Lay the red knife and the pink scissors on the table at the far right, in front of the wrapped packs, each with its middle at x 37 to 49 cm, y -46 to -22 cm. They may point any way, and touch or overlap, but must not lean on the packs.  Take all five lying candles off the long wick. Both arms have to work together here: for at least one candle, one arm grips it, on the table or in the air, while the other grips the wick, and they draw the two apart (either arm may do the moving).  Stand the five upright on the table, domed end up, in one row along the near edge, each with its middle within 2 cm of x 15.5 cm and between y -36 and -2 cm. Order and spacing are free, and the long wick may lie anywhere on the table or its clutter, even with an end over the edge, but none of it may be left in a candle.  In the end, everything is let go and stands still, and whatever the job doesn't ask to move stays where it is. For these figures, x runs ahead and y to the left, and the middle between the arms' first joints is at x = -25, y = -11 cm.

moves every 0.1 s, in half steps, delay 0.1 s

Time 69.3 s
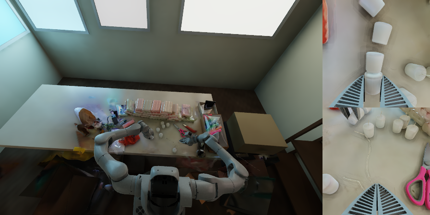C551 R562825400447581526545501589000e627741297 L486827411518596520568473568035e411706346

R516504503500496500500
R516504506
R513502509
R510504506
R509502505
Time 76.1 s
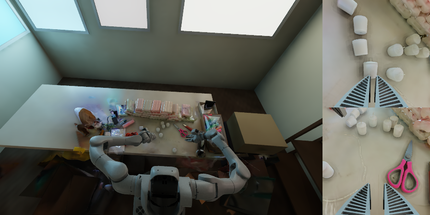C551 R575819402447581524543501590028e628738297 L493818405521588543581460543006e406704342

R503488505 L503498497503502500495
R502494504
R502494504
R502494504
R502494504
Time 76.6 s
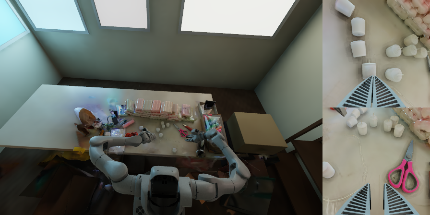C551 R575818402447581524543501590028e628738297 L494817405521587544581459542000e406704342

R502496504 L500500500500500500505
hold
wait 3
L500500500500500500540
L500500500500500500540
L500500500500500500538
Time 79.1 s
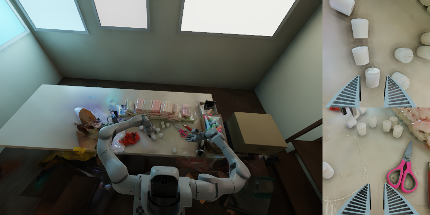C551 R575818403447581525543501590028e628738297 L491820411519598508585480549053e420697353

L504516496494502500500
L505514494
L504512493494500500500
L502510494
L503510497
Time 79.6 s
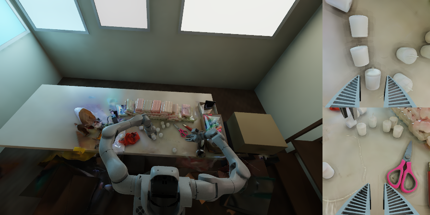C551 R575818403447581525543501590028e628738297 L491823411518598505585482549053e423699354

L504510496
L504510496
L504508496
L503508497
L501508499
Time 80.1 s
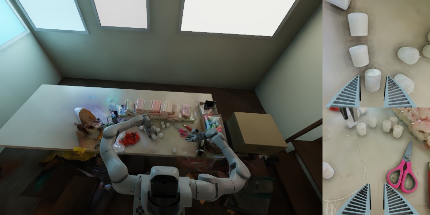C551 R575818403447581525543501590028e628738297 L492825411518598504585482549053e424700355

L501508499
L501508496e497512497
L501508496e496514496
L500510494
L498510496
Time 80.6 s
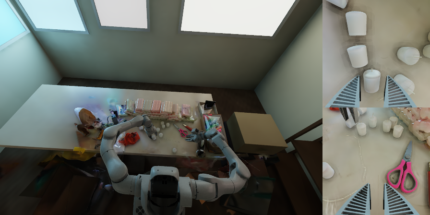C551 R575818403447581525543501590028e628738297 L492826411518598504585482549053e425702355

L500506497
L501506499
L503506500
L503506500
L501504499500500500495
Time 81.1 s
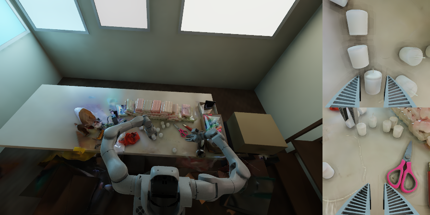C551 R575818403447581525543501590028e628738297 L492827411518598504585482549053e425702355

L501502499500500500495
L501502499500500500490
L501502499500500500490
L501502499500500500490
L501502499500500500490
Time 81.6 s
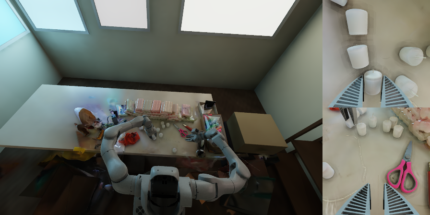C551 R575818403447581525543501590028e628738297 L492828411518598504585482549036e425703355

L500500500500500500490
L500500500500500500495
L500500500500500500495
L500500500500500500495
L500500500500500500505
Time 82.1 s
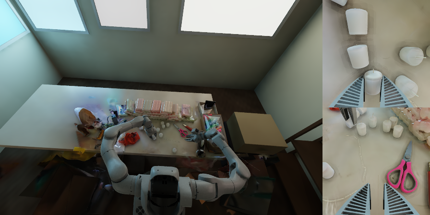C551 R575818403447581525543501590028e628738297 L492828411518598504585482549035e424702355

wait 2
L505490494503502500500
L508480488506504500500
L506474490506502500500
L502480494
L504482493513508501500
L508480491523514499500
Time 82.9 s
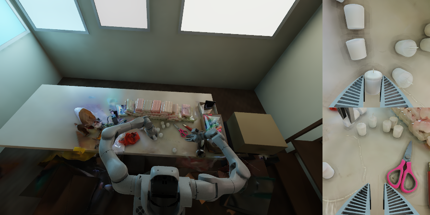C551 R575818403447581525543501590028e628738297 L495823408518598510587479544035e420701353

L511480488520512499500
L509482487520510499500
L513482485523512499500
L512484484520510499500e479484487
L515486484520510499500e487482491
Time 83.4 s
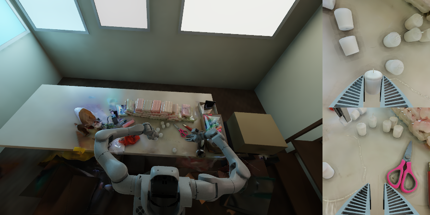C551 R575818403447581525543501590028e628738297 L498820403521594525591472529035e413699348

L518476492523512499500
L519480487521512497500
L517486483521512497500
L519490479520512499500
L520492478520512499500e500502500
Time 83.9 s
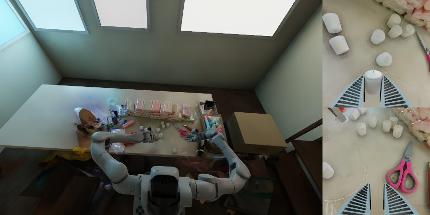C551 R575818403447581525543501590028e628738297 L503816400526587542593466512035e410699346

L510496485511506499500e504492504
L515486495513506498500
L521486492520510499500
L520494478520512499500
L510500482511508499500
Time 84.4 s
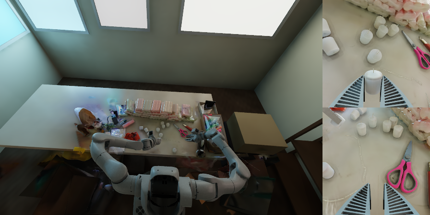C551 R575818403447581525543501590028e628738297 L508814396532579552593464497035e410702346

L509502484510506501500
L516498485516508500500e513514509
L521500476518512500500e518520510
L515494489514508499500
L512500487511506499500
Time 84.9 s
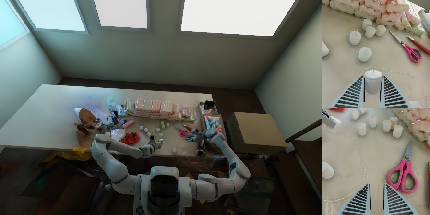C551 R575818403447581525543501590028e628738297 L512813392536572559593465485035e412707347

L516502482517510499500
L518506476518512500500
L508506485511506502500
L509506487511506499500
L516504485517510499500
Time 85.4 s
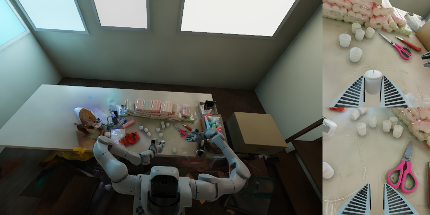C551 R575818403447581525543501590028e628738297 L516812388543562566590467472035e415714347

L516510479518510500500
L509510487511506502500
L508514485511506502500
L515506486518510500500
L514514481518512500500
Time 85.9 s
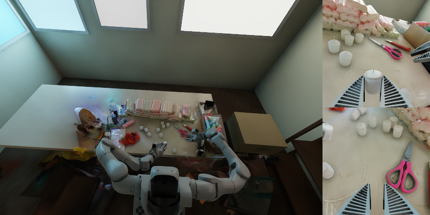C551 R575818403447581525543501590028e628738297 L521813384549551571587472459035e417722346

L514514481521512500500e493554472
L514516481523512501500e489558464
L506528476516510503500
L510526480517512502500
L517516483523514499500e498548466
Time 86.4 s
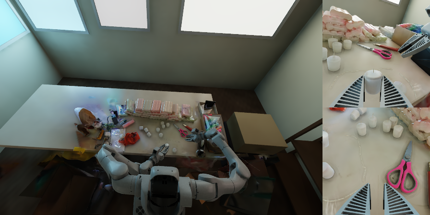C551 R575818403447581525543501590028e628738297 L526815379558536573581482445035e418734340

L515516486521512500500e491546462
L502532480516510503500
L505528486517510502500
L511518491518510500500
L508512494513506501500e494528471
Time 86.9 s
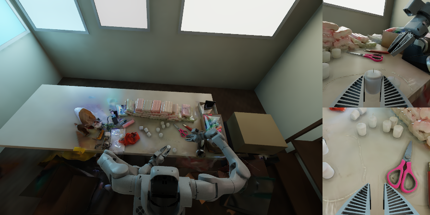C551 R575818403447581525543501590028e628738297 L530818376566522572574493434035e418743334

L507512495510506501500e487526467
L496530486509506502500
L498526490509506502500
L504514496508506499500
L506508500508506499500
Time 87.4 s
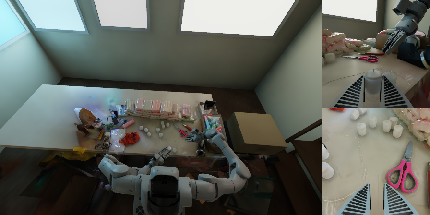C551 R575818403447581525543501590028e628738297 L531820375570516570571498429035e419748330

L504508498507504501500e499516480
L503508500e493516478
L495522493
L497516497
L500510500
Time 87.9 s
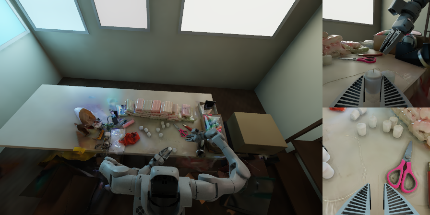C551 R575818403447581525543501590028e628738297 L532822374572513569569501428035e419751327

L501508501
L501506501
L500504503e498508487
L500506503e496508486
L496514496
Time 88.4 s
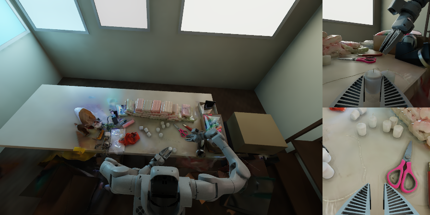C551 R575817403447581525543501590028e628738297 L533823375572512569569501428035e420752326

L499512499
L500508503
L500506503
L500506503
L500506503
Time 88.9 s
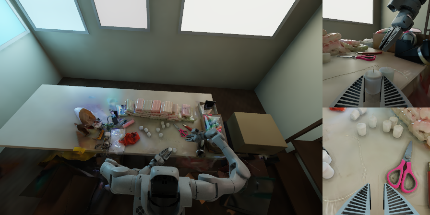C551 R575817403447581525543501590028e628738297 L533825374572513568569501428035e420753325

L499506501
L499504501
hold
L499500504
L498500506
L498500506
L499500504e497504492
Le497504492
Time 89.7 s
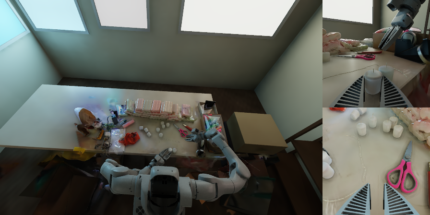C551 R575817403447581525543501590028e628738297 L533825375572512569569501428035e421754324

L497508495
L500502497
hold
hold
hold
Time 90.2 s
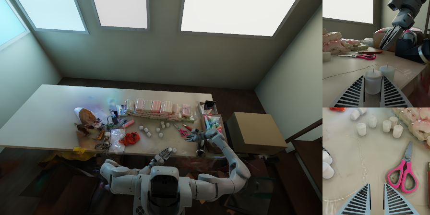C551 R575817403447581525543501590028e628738297 L533826375572513569569501428035e420754324

L501500499500500500520
L501500499500500500520
L500500500500500500512
hold
hold
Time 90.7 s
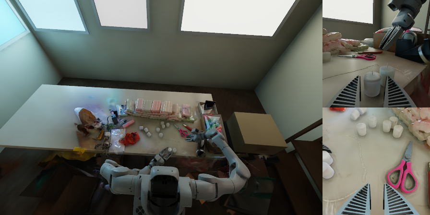C551 R575817403447581525543501590028e628738297 L533826375572513569569501428053e420754324

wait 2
L494490498
L488480495499498499500
L483476495497496500500
L484480497
L480482504487492499500
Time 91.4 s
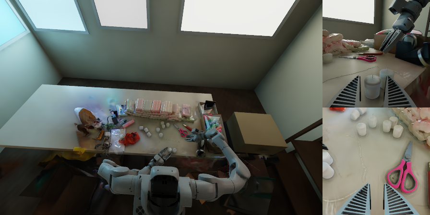C551 R575817403447581525543501590028e628738297 L531821373571514569570500429053e416751323

L478482507479486497500
L478482507480486498500e465478488
L476486509482486500500e467480486
L473492506476484500500
L475490510477484499500
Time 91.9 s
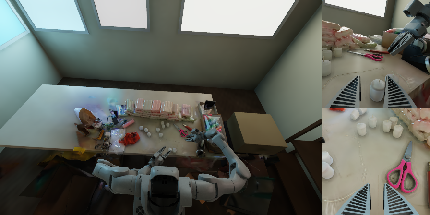C551 R575817403447581525543501590028e628738297 L526818374562527574578486439053e409746322

L477486517480486498500
L474490520482486500500
L473488522482486500500e475478492
L482492514487490499500e481486488
L482502503486492498500
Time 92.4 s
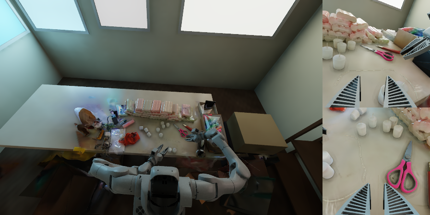C551 R575817403447581525543501590028e628738297 L521814379554537575584476451053e404740322

L477502511482488500500
L474492520482488500500
L481492515487490499500
L480494520487490499500
L477498520484490500500
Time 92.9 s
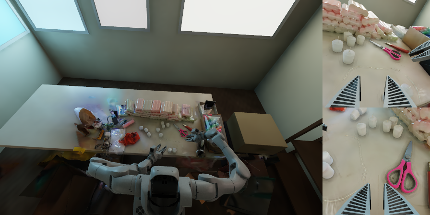C551 R575817403447581525543501590028e628738297 L516814382548548573588468464053e401735322

L476494524484488500500e487480497
L476494521484488500500e490484496
L476506509484490500500
L475502516484490500500
L476498521484488500500
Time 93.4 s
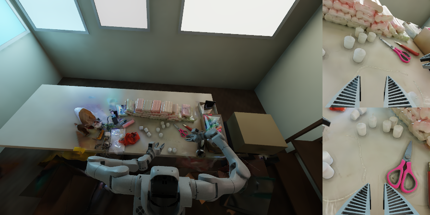C551 R575817403447581525543501590028e628738297 L510813386542558570590463477053e399731323

L476496524486488501500
L485498516492494501500
L485496516493494499500
L481500518487492499500
L477498523484490500500
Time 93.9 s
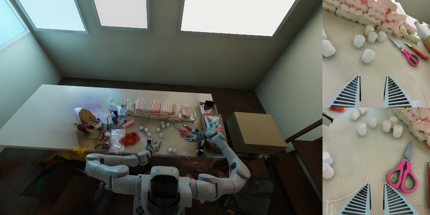C551 R575817403447581525543501590028e628738297 L506813391537566566591461488053e398726325

L476498524484490500500
L484496518492492501500
L481498521492492501500
L478504518487490499500
L475500526487490499500
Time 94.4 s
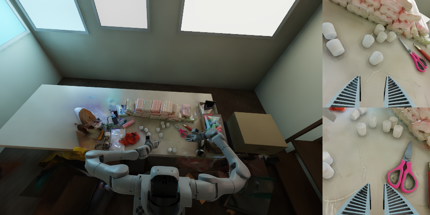C551 R575817403447581525543501590028e628738297 L502813395533573561591459500053e397721327

L475502526484490500500
L480500522490492499500
L481498521492492501500
L478502518486490501500
L479500524486490501500
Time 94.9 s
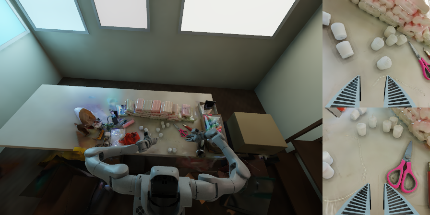C551 R575817403447581525543501590028e628738297 L497814400528579554590459513053e397716329

L479502524487490499500
L483502519490492499500
L481502518489492501500e507474519
L480502520486490501500e510468522
L480490535489488498500
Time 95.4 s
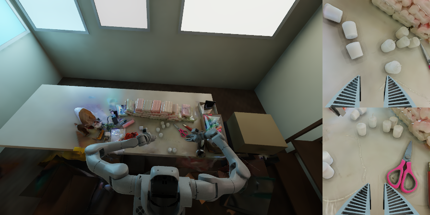C551 R575817403447581525543501590028e628738297 L492815404525585546589461525053e398712333

L479496530486490498500
L484500518490494499500
L484500518492492501500
L480504517486490501500e514476520
L480502522484490500500e516470525
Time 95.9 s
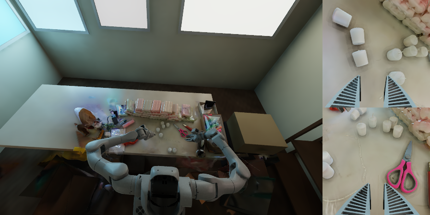C551 R575817403447581525543501590028e628738297 L487817408522590537586464536053e400708336

L483492531489490498500
L489496522493492499500
L488502513492494501500
L488502511487494499500e515476519
L487502512490492499500e517474520
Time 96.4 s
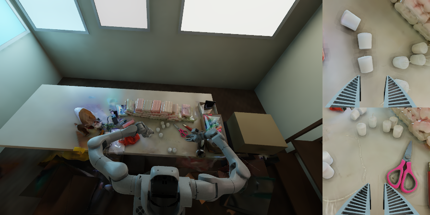C551 R575817403447581525543501590028e628738297 L483818411521594528583468546053e403704340

L490490523493492499500
L490494518493494499500
L489500512492496501500
L491502508492496501500
L495500506
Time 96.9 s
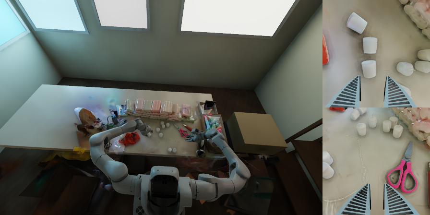C551 R575817403447581525543501590028e628738297 L481817415520595523580471552053e406701343

L496500504496496499500
L495500503494494500500e512482511
L493500505494496500500e513482512
L497492516496496499500
L496496510
